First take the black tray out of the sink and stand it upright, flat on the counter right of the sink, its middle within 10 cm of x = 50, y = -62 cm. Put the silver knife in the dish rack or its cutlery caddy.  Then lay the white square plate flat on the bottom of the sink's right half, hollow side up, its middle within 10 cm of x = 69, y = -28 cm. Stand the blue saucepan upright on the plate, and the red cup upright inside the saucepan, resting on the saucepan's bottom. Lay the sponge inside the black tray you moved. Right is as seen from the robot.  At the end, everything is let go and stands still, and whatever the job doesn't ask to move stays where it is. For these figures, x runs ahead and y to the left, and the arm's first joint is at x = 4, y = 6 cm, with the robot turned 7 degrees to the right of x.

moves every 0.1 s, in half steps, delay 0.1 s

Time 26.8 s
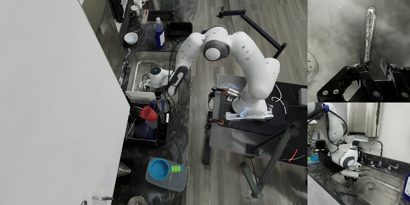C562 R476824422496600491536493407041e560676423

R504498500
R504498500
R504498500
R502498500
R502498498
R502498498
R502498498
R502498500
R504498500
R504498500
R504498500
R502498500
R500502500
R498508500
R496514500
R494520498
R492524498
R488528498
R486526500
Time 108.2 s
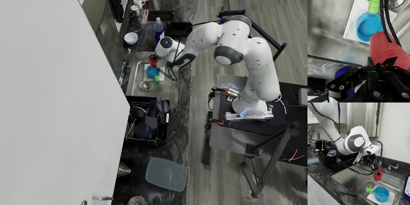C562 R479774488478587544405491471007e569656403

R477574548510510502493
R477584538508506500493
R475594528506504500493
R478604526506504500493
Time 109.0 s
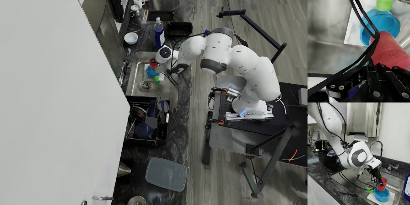C562 R478794496480584551403491477007e556672404

R484580514
R484570512
R484562508
R484556504
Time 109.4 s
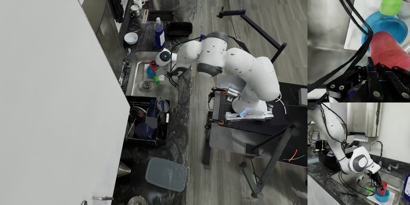C562 R478802497481583552403491478007e553678405

R484554502
R484552502
R486552502
R486550502
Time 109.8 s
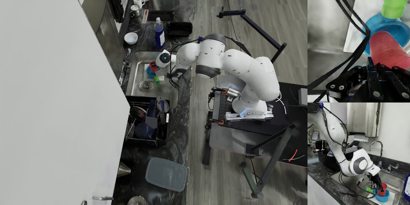C562 R478806497481583552403491478007e551681405

R488550500
R488546500
R488540500
R488536498
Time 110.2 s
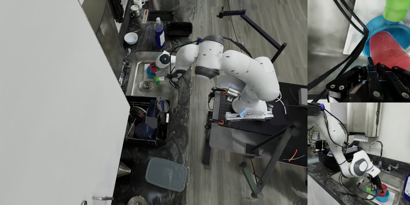C562 R477808498481583552403491478007e550683405

R488532498
R488532498
R490528500
R494520502
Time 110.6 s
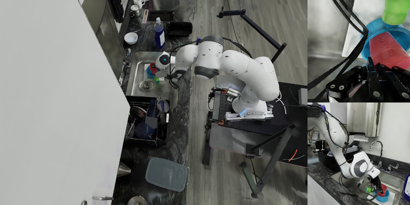C562 R476811497480583551403491478007e550685406

R496510502
hold
hold
R502496496
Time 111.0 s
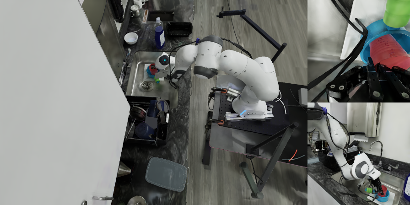C562 R476813498480584551403491477007e550687408

R504498498
R504498498
R504498498
R504498498
R504498498
R504498498
R504498498
R504498498
R504498498
R504498498
R504498498
R504498498
R504498498
R504496498
R502496498
R502496498
R500496498
hold
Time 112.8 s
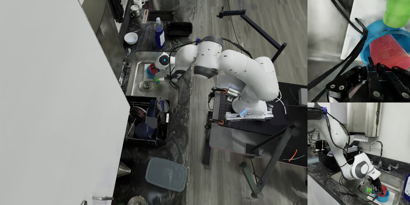C562 R476813498480584551403491477007e550686408

hold
hold
hold
hold
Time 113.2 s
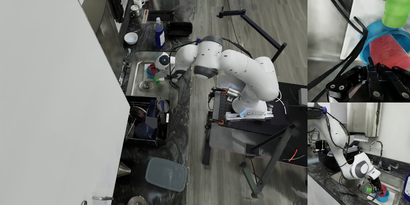C562 R476812497480584551403491477007e550686408

hold
R502500502500500500521
R502500502500500500521
R500500502500500500519
R500500500500500500510
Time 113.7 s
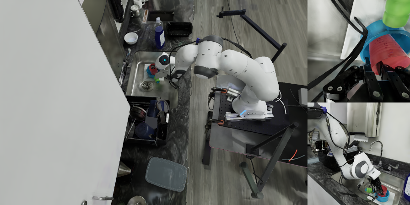C562 R476812498480584551403491477023e550686408

hold
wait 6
R504470498
R508438496
R514394494
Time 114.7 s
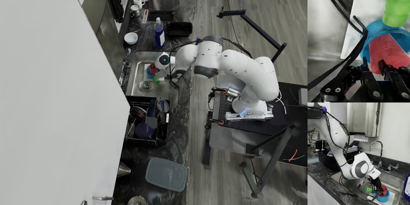C562 R476811498480584551403490477028e551684408

R522364490
R548354489496500496540
R570354487494500494540
R590386492490500492540
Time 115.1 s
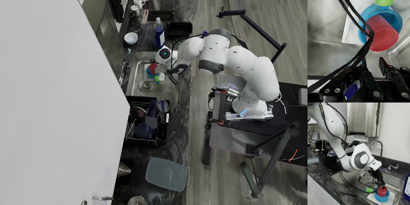C562 R477793498479583552403489478037e556672406

R602418494490502490540
R604442496490502490536
R574466497492500494527
R572472501492500494517
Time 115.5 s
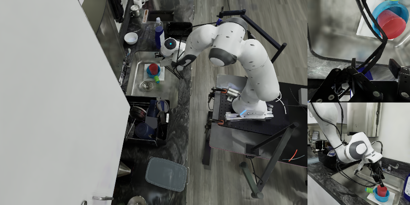C562 R491780499484585549402492481076e567658405

R576474507492500494508
R588470516492500494500
R568470515494500496500
R572466515494500496500
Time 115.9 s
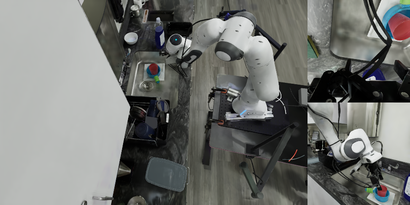C562 R502778499487588546402494483088e574652406

R574464515492500496500
R584464518492500494500
R566468515494500496500
R570468517494500496500
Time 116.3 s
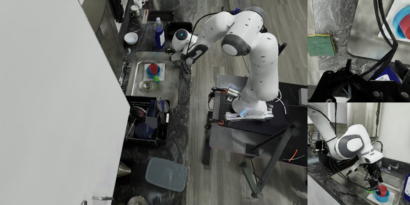C562 R513775501490590543401496485088e581648408

R574470517494500496500
R586472522494500494500
R566474521
R568488523496500498500
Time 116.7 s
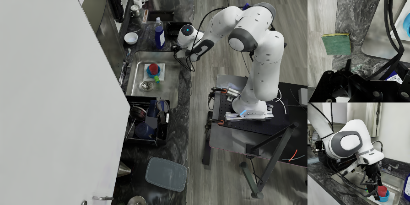C562 R525773502493591540401498487088e588644409

R570504525496500498500
R573516529
R557512529498500498500
R537518529
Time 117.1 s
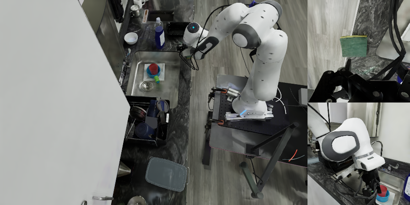C562 R536775503497593537401501489088e592642410

R521520528
R511524528502498506500
R507526530502498504500
R505526532
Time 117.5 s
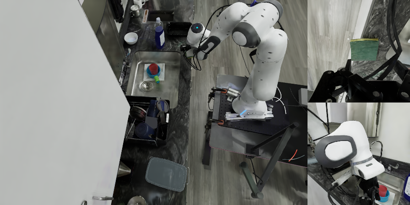C562 R542778504498593536401502489088e593642412

R501522532
R499518532504498504500
R497516532504498504500
R497516532504498504500
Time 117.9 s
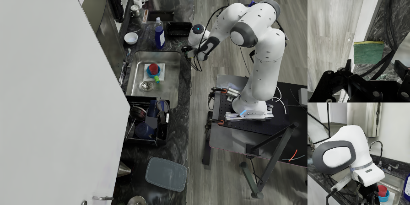C562 R544782505498593536401502488088e591644414

R499516532504500504500
R497512530504500504500
R493508530504500504500
R489504528504498506500
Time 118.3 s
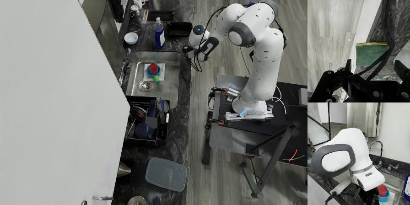C562 R546784505498594535401502489088e590645415

R489502528504498506500
R489500528504498504500
R491500528504500504500
R492500524
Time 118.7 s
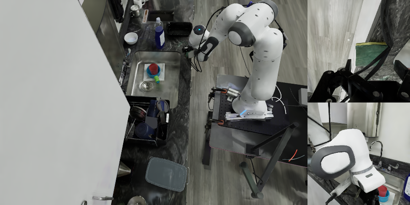C562 R545784506497593536401501488088e590645416

R492500520
R492500514
R494500510
R496500504
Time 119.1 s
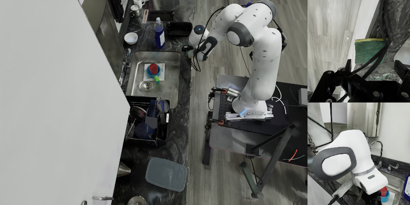C562 R545784509496593537401500488088e589646416

hold
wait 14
R502514498
R504528498500498500500
R504536500
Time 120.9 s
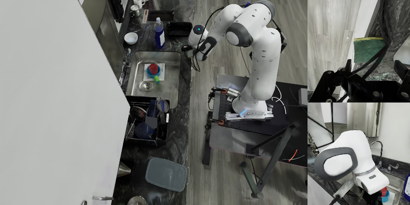C562 R544784509496593537401500488088e588646417

R502542502
R500540504
R498536506
R496532506502496502500
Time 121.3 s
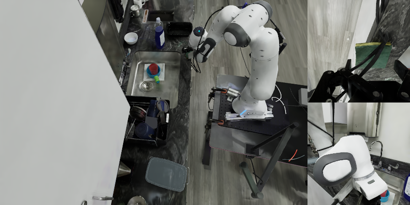C562 R545789508496593536401501488088e587648419

R496530508
R496530508
R496526508
R494520508
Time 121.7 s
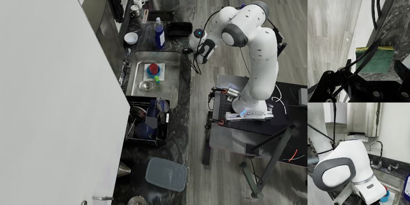C562 R546792508496593536401500488088e585650420

R494516508
R492510510
R492508510
R492508510502496500460
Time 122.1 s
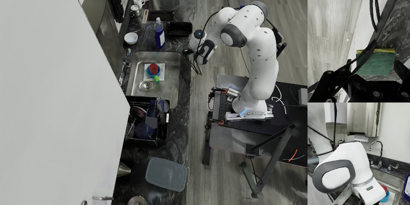C562 R546793508496593536401500488088e584650421

R492508510502496500460
R494508510502498500460
R496508508502498500460
R498506504500498500460
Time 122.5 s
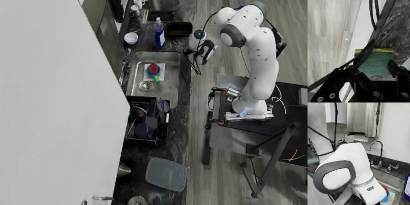C562 R545793509495593537401500486065e584651421

R498504502500500500460
R500502500500500500460
hold
hold
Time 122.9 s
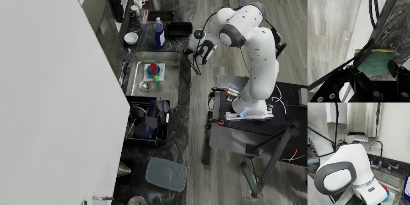C562 R545794510495593537401500486065e584651422

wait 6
R502468500
R502436502
R502392516
R500354526
R493370546
R491398562
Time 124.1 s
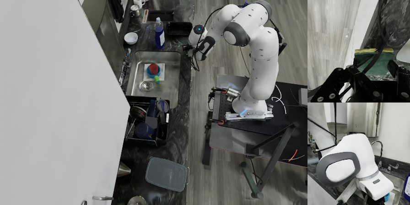C562 R544783514495592538401500486065e588648420

R491436574
R495468560
R491486566
R485494576
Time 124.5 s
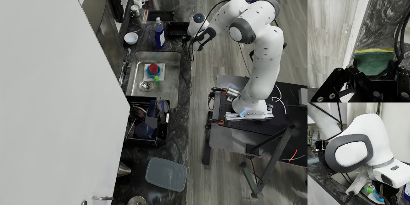C562 R543773523494592538401499486065e592646420

R480498592
R483496578
R482496584
R480496588
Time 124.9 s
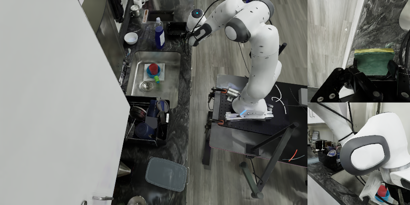C562 R541773534494592538401499486065e590650426

R476494598
R481492582
R480494586
R480494588
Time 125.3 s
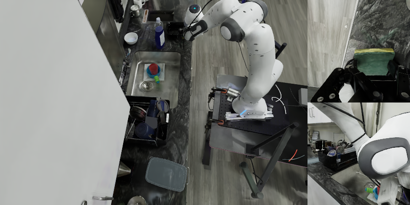C562 R539773545494592538401500486065e588655432

R478492598
R480492584
R480498588
R478504590
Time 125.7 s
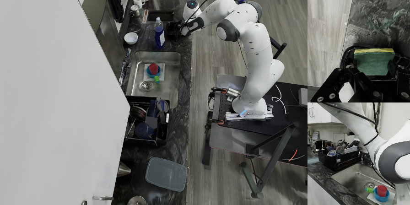C562 R536774557495592538401500486065e586662439

R476506600
R481504582
R485526568
R487542550
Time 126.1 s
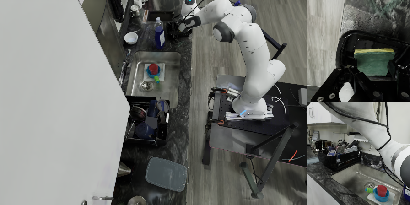C562 R534776568495592538401500486065e584670446

R489552540
R491536530
R494526524
R496518520
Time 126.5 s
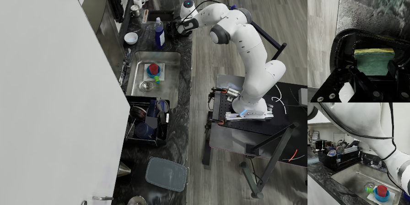C562 R533785571495593537401501486065e582678450

R496514516
R496510514
R496508514
R496504516
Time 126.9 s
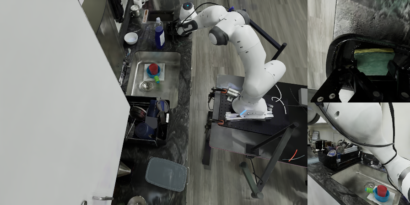C562 R533790572496593536401501486065e582682451

R498502516
R498502516
R498502516
R498498514
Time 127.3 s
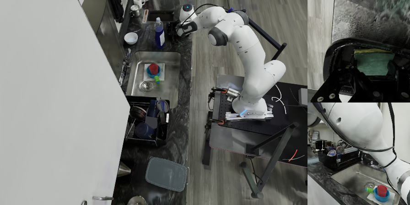C562 R533793572496593536401501486065e581683452

R498494514
R498492512
R498492512
R498492512
R498492512
R498492510
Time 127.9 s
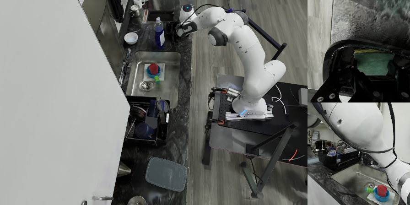C562 R533793572495593536401501486065e581684452

R500494508
R500494506
R500496502
hold
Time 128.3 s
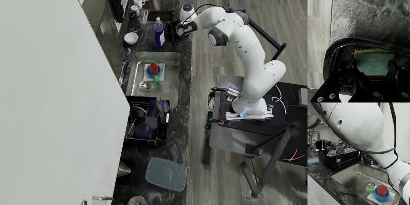C562 R533792574495593537401500486065e582684453

hold
hold
R500498498500500500518
R500498498500500500518
R500498498500500500518
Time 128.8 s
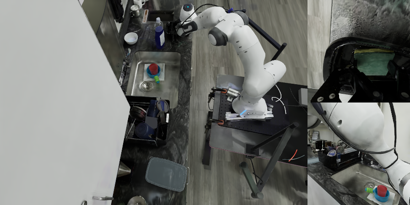C562 R533792574495593537401500486068e582684453

R500500498500500500511
hold
hold
hold
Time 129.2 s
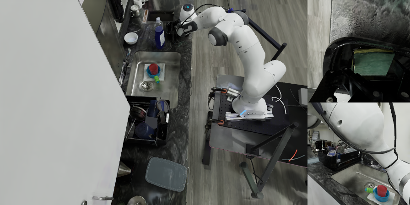C562 R533792574495593537401500486083e582684453

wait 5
R500476496
R500454492
R500418482
R503388470
R507376444
R515374420494500494500
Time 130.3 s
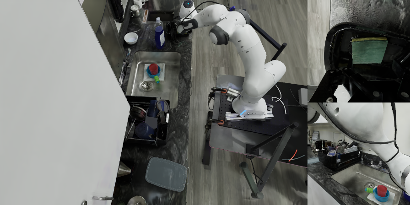C562 R531782575492591540401498486083e583679451

R524384398492500492500
R530396385492502492500
R534430405494502492500
R535462429494504492500
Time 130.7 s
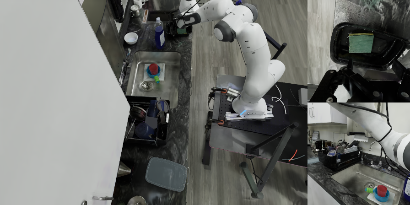C562 R529765566491592539401497484083e585666443

R535486455496506492500
R531500473496506492500
R526502480498506492500
R520498486498506494500
